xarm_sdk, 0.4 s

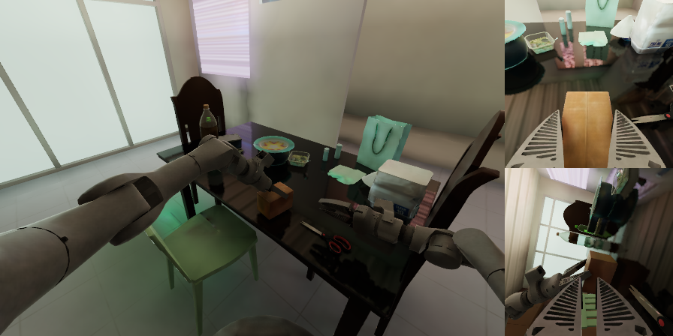R 452 -239 127, 68 72 -13, 9 -25 -96, 24. L 572 -84 108, 40 -57 -72, -81 -58 1, 91. Base. Camera -119 26 639, 86 -1 -52, -2 -100 -2
right.set_servo_cartesian([452.2, -239.0, 127.1, -97.4, -13.5, -41.6])
right.set_gripper_position(172)
left.set_servo_cartesian([572.5, -83.7, 107.9, 179.0, -43.8, -53.7])
left.set_gripper_position(646)
base.move(0.0, 0.0, 0.0)

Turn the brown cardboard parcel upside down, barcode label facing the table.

right.set_servo_cartesian([452.4, -240.7, 127.9, -97.5, -13.7, -41.7])
right.set_gripper_position(171)
left.set_servo_cartesian([573.2, -83.3, 104.9, 179.2, -43.7, -53.7])
left.set_gripper_position(609)
base.move(-0.1, 0.1, 0.0)
